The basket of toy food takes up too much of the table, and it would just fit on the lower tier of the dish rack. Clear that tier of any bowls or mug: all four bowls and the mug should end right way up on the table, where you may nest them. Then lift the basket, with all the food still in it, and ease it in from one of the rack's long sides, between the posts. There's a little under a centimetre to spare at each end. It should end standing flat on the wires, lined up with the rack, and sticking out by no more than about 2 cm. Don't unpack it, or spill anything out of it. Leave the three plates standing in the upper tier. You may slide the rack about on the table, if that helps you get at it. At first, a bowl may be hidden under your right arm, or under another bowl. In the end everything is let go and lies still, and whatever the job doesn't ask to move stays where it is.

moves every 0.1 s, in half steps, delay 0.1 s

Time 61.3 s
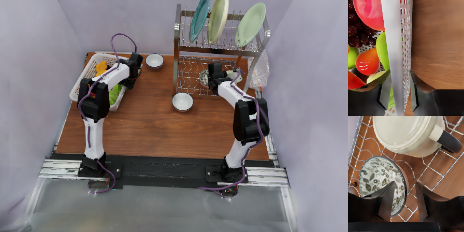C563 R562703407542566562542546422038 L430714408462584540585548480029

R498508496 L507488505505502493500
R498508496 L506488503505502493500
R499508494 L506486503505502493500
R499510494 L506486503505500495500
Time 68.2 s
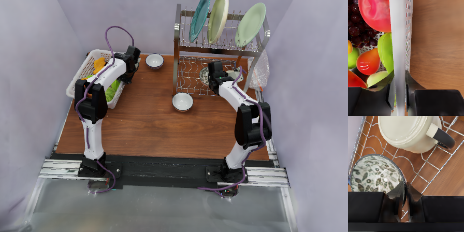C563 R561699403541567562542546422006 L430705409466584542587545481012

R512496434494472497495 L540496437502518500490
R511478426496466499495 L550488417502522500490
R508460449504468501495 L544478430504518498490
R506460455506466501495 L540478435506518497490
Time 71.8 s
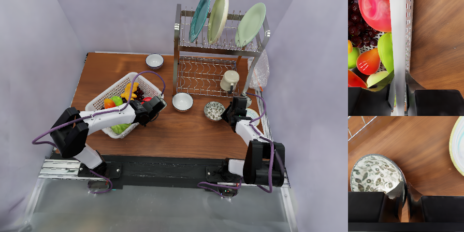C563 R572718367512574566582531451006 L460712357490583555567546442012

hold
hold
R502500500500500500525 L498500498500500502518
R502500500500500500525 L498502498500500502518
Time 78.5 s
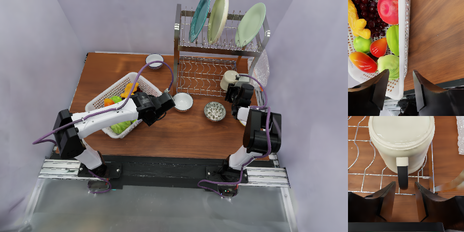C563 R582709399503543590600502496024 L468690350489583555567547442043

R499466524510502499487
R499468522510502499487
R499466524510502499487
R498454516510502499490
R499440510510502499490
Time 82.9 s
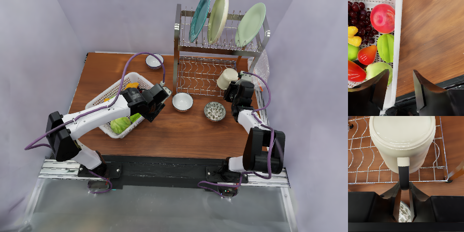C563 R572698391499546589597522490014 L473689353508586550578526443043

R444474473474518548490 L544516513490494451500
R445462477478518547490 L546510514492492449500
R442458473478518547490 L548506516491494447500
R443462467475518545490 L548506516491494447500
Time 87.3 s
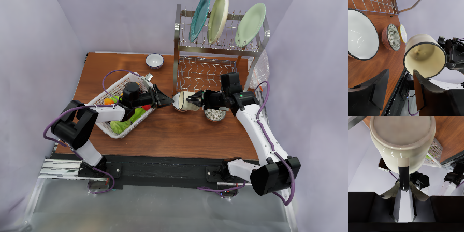C563 R520667357440571538494543410014 L500688368591517537528408473043

R500506504
R500504504
R500504504
R500504504
R500504504
R500504504
R500504504
R500504504
R500504504
R500504504
R500504502
hold
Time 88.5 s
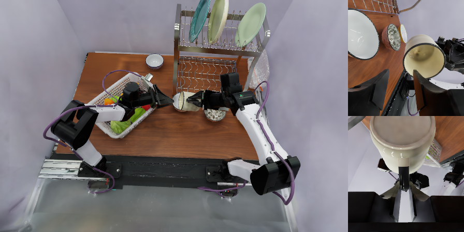C563 R520668356440571537494542409014 L500688368591517537528408473043

hold
hold
hold
hold
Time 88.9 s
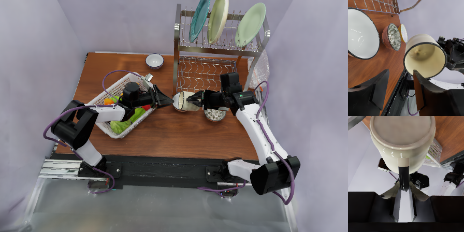C563 R520667357440571538494543410014 L500688368591518537528408474043

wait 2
R502504500 L514496502501498496500
R502504500 L529494504501498494500
L547496504501498494500
L559500503501500494500
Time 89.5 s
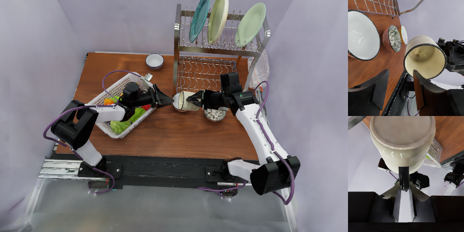C563 R520668357440571538494543410014 L500688369591517539529408475043

L553498505503500494500
L550486514505500493496
L545476519509500493500
L545474519509500491500
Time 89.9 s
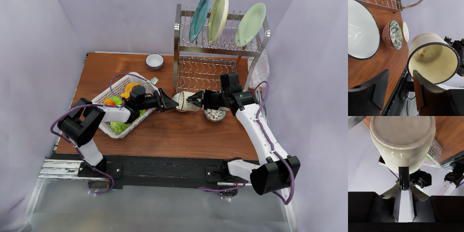C563 R520668357440571538494543410014 L506692367591520537529407478041

L540478515509500493500
L539484507507502493492
L537482507507502493492
L537480509507502493494
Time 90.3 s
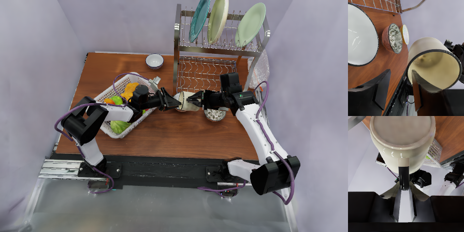C563 R520668357440571538494543410014 L509693368590520538530407477035

L539480509507504493500
L533480508507504493500
L527480509507502493500
L523480507507502493500
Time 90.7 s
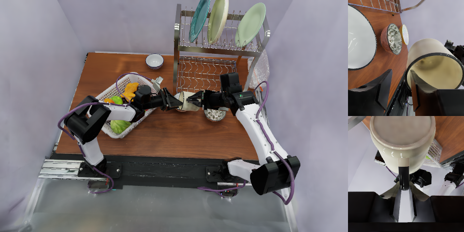C563 R520668357440571538494543410014 L512693368591520537530407477032

L521478507507502493500
L521478505507502493500
L521478505507502493500
L519480506507502493500
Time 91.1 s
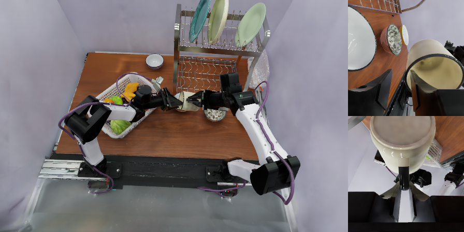C563 R520668357440571538494543410014 L512692369591519538529407477032

L513486504505502495500
L504492503
hold
hold
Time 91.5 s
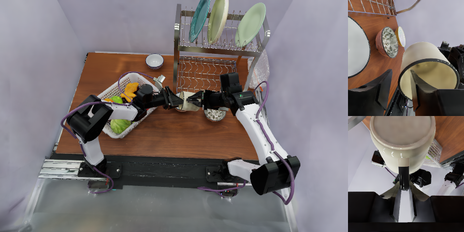C563 R520668357440571538494543410014 L515690369591516537526407474032

hold
hold
L500502498500500500469
L500502498500500500469
L500502498500500500480
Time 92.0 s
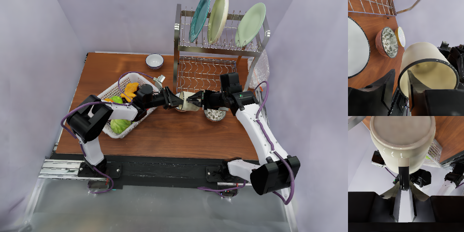C563 R520668357440571538493543410014 L515690369592515537526407473014

L498500500498500500494
L500500500498500500494
L500500500498500500494
R500500498500498500534
R500500498500498500534
R500500496500498500531
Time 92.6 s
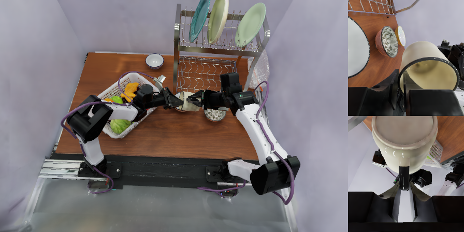C563 R520667357440570538493543410030 L515691369592516537527408473007

R501504494 L500490500
R501504496 L502482500505500493494
R501504496 L502480500505500493495
R501504496 L502480500505500493495
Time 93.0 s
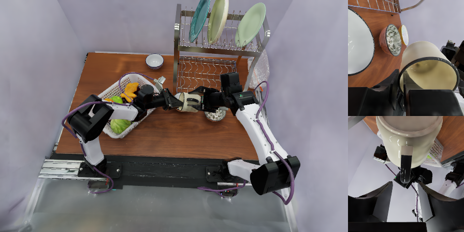C563 R520667357439570538494544410047 L514693369591519537529407476007

R509496491 L485480506505500495494
R516488486 L469480512506498497495
R518482484501496496500 L451480524504496503495
R520474483507492495500 L436480538505492509494
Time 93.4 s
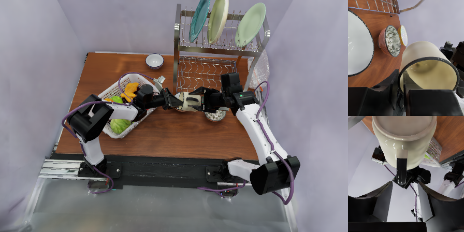C563 R521668357440571537494543410047 L514692370591518538528407476007

R512472486517482490500 L425476548504490518495
R508478487523476487500 L426474552503490524494
R505484489521476487500 L441476542501494524495
R503490492530464480500 L441468544501494526495
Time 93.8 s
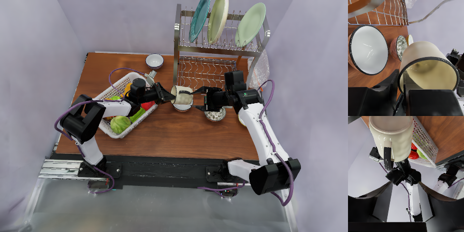C563 R522665355440571538503549413047 L503692379586525545537409479007

R503494496539454475500 L436466540498494529495
R502496498541454473500 L438470534498494529495
R502500500552440465500 L428464533496492531495
R504500500561428458500 L421464528494490533495
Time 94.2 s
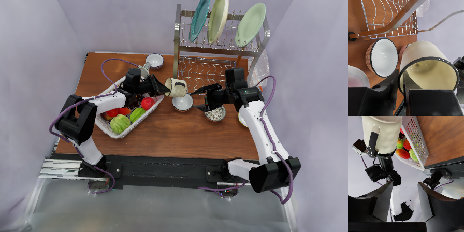C563 R522664355440570538524561425047 L495689387580535549548414483007

R504498501559430458500 L428468517494492531495
R504500500565424456500 L419466512494492533495
R503504496569420453500 L412464507492494533495
R501506496565424454500 L416466502492494531495
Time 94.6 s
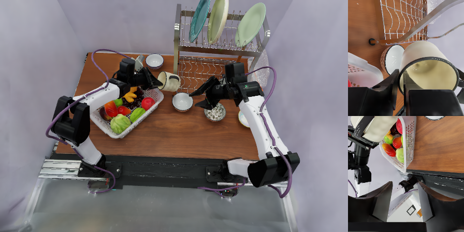C563 R523663355439570538556572458047 L485685393571546553560421488007

R502506500568422451500 L407464501492494531495
R504506501572420451500 L405464496492494529495
R506506503567424453500 L412466491491496527495
R506504503570422451500 L408466489493496527495
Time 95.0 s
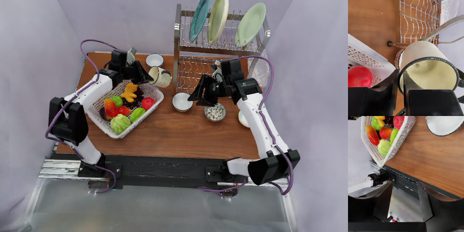C563 R522663354439570537576564506047 L473681398561556555570429494007

R507504505572420451500 L406466490493498527495
R505502505569426453500 L414470487493500523495
R507502507571424453500 L410472491493498523495
R509496509573424453500 L408480493491498521495
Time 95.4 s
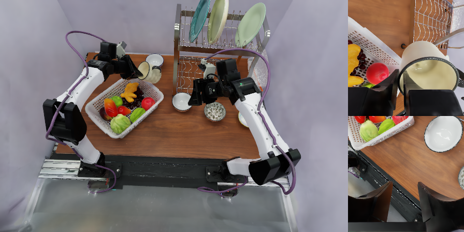C563 R522665354439570536576539552047 L460677400552563558578437498007

R507492507569428455500 L416490490488500520495
R507488507567432459500 L415498497488498520495
R509486505564436462500 L413510501486498520495
R508486503556444467500 L421518500486500518495
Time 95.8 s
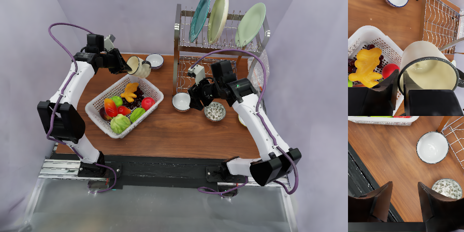C563 R522665355439571535556507583047 L447671403544566561583444501007

R488498501545452470500 L418520502486500516495
R468514502533460474500 L414518503488500516495
R460522501521468477500 L422514502488500514495
R453530508517472478500 L417516500488500516495
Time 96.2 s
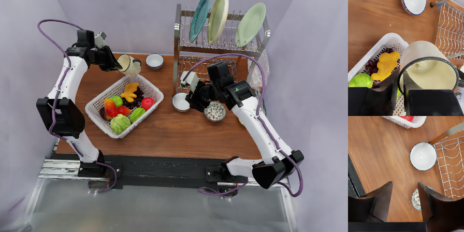C563 R519664353439571535532483593047 L434673408536570562587451505007

R447540513515474478500 L417520498488500516495
R449538514516476480500 L425522493486500514495
R445534513518476480500 L420528492484500516495
R443534513520476481500 L416530490482498516495
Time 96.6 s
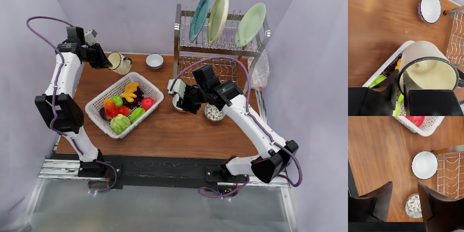C563 R511669353441575529515475596047 L421674411528573563590457509007

R445532511518478482500 L424530485482500516495
R441534511518476482500 L419538482480500519495
R439534514520476481500 L418542476478500519495
R441528513520478483500 L426542475478502519495
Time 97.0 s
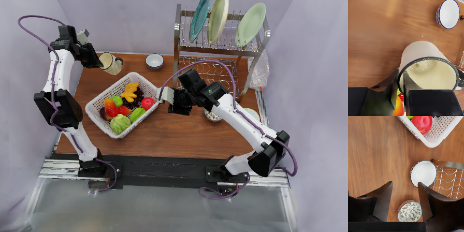C563 R503674352444579525499469595047 L408677413519577561593466514007

R437524514522476483494 L424550473474500519495
R437518514524474485494 L422554469470502522495
R439510516523476487500 L429552466470502520495
R435510516525476487500 L429560461468502522495
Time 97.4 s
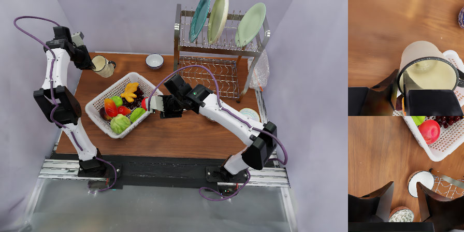C563 R494681351448583522482465592042 L397682414509582557596477518007

R434510516525474487500 L428564455465502523495
R439508514523476487500 L436560454466504520495
R439510512523476487500 L436566454464504521495
R439512512522476485500 L435572450464504521495
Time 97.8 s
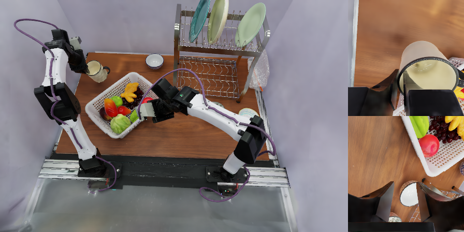C563 R486684351452585520466461585041 L386690413499587549597489521007

R441510509523476487500 L443568449464506519495
R436516508522474485500 L451578450466506516495
R442518507522476485500 L462586450469506512495
R444516507523476487500 L470588451471506510495
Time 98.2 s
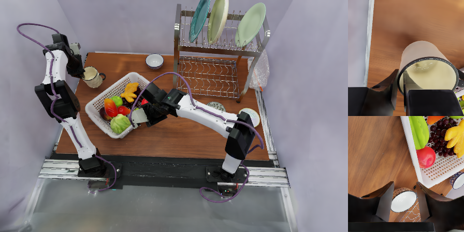C563 R477688351455587520451458577041 L378698411490590542598501521007

R459508507519484490500 L480578454474504505495
R465510510517488492500 L487556459478504501495
R467510512515490494500 L494538465482504498495
R467514512514492496500 L498528466484504498495
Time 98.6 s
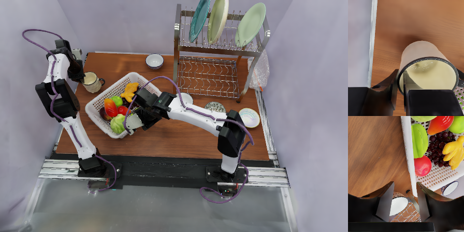C563 R472692350459589520441457569041 L375705409487592538598505521007

R467516510512492497500 L499528462482504498495
R469510510512494497500 L501528460479504497495
R471506510510494499500 L503530457479504497495
R473504509510496499500 L503528459479504497495
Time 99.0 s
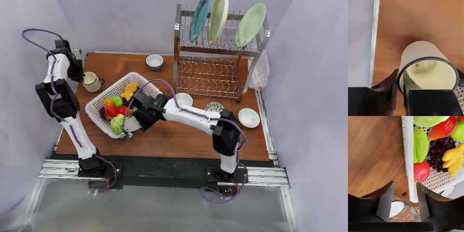C563 R469695351460589521437457565041 L374705410486591539598506520007

R475504507510496499500 L505526461481502496495
R475506507510496499500 L506520469485502496495
R477502507510496499500 L505510479492500497495
R483498506508498501500 L505502491
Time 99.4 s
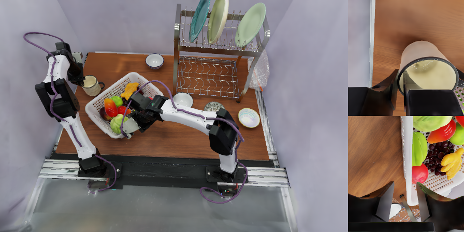C563 R467697351461590521434457562041 L374709406488594532598506519007

R485494508508500501500 L502496500
R487492508506502503500 L500496502
R489492507506502501500 L500496504
R489492505506502501500 L500496504
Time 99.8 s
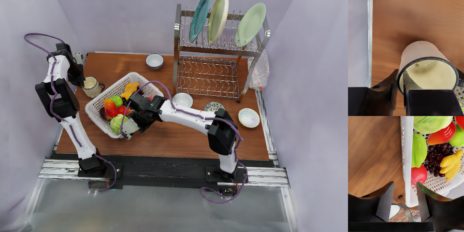C563 R466698351461590521433457561041 L375709405488595530598506519007

R491494505 L500496504
R494498503 L500496504
L500496504
L500496504
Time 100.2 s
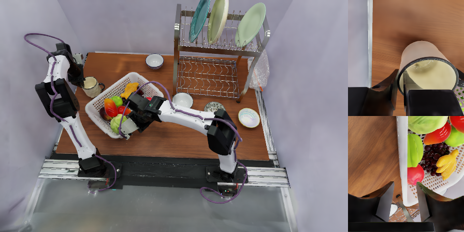C563 R465697351461589524434455559041 L375709405488595530598506519007

L500496504
L500496504
L500496504
L500496502
L500496502
L500496504
L500496502
L500496502
L500496502
L500496502
L500496502
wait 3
R486512500500500504500 L500506502
R472526501 L500516502
R465544506500500504492 L500524502502500498495
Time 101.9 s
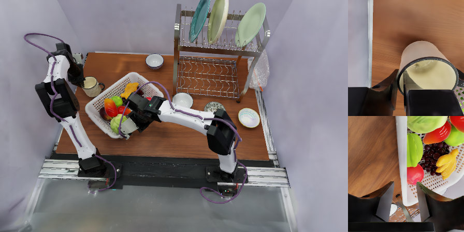C563 R464697352460588524434454559041 L374709405488594531598506519007

R467558508500500502492 L502528500
R473550507500500502494 L502522500
R481538508500498502494 L500516502
R487534508500498502494 L500514504
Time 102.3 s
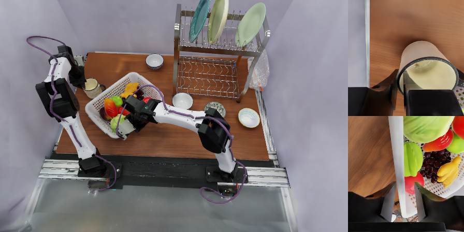C563 R460704354460588524435454560033 L375713405488595531598506519007

R493534505 L500512502
R493534507 L500512502
R497534506 L500512500
R501536506500500496500 L500510498
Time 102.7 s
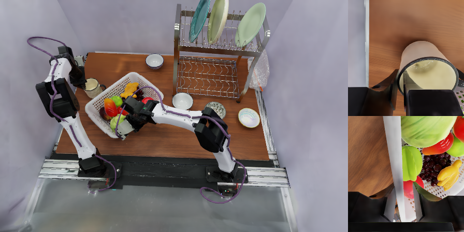C563 R458707355459588525435453560028 L375714405489594532598505519007

R503536508 L500510496
R505538507 L499510494
R507530505 L499510494
R508522503 L499510494
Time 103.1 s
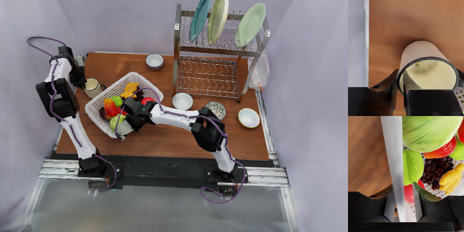C563 R457710355459588525435453560028 L375714406489594532598505519007

R510518501 L499510494
R512518500 L501508494
R512518499 L501508496
R512518499497498494500 L501508496
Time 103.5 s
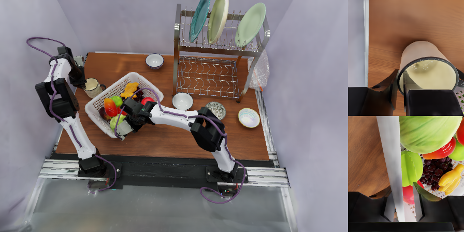C563 R456710355458588525435452560028 L375714406490594533598504519007

R514520496497498494500 L501508496
R512518499497498494500 L501508496
R512514499 L501508496
R504506501 L501508496
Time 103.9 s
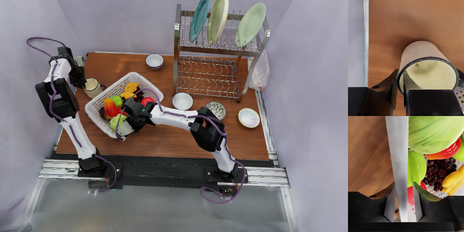C563 R457712355460588524435454560028 L375714406489594533598504519007

L501508496
L501506496
L501506496
R502500498500500500472 L501506496498500498529
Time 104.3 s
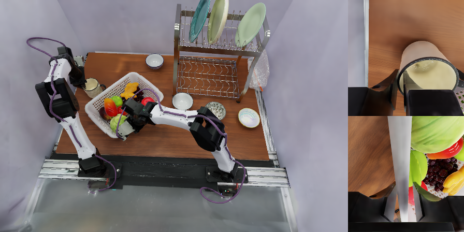C563 R458712356460589524434454560028 L375714406489594533598504519007

R502500498500500500472 L501506496498500498529
R502500498500500500482 L501506496498500498525
R502500498500500500489
R502500498500500500489 L499496504
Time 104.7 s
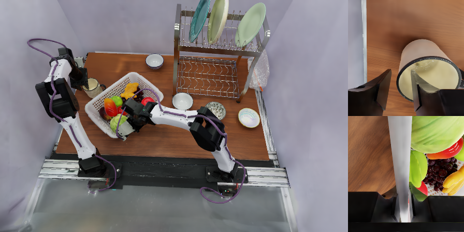C563 R458712356460589524434454560012 L375715405490594532598504519035

R502500498500500500489 L499496504
L499496504
L500478502
L502458500
R500478500 L504434498
R500454500 L506414497
R498436500 L509404493
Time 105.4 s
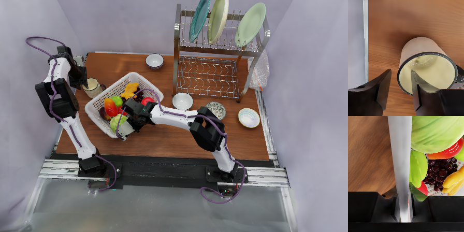C563 R458712356460589524434454560012 L375712404490595531598504519035

R498418502 L510400487
R495410505 L512396482
R487406510503500506490 L514394480
R483418512505500509490 L512418482
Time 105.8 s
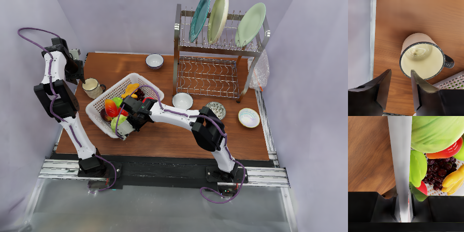C563 R460708354465591520431460561012 L375700405490594532598504519035

R476428517510502513490 L510446483
R472436522512502517490 L510474483
R470438522512502517490 L506484487
R471438524512502517490 L505482493
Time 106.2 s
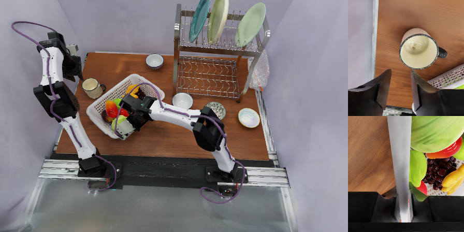C563 R461706353467593518430463561012 L376694403490595531598504519035

R470438522512502517490 L504480498
R469440524512502517490 L502480500
R467446524514502518490 L502480502
R468454522512502519490 L500480502
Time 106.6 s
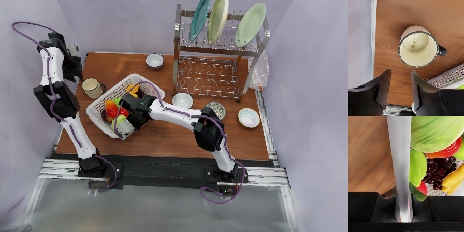C563 R460704353467593518430463561012 L377694402491595530598503519035

R476468519512502515490 L498484502
R484476514509502509490 L500488500
R490478513507502507490 L500488500
R491480511507502505490 L498490500
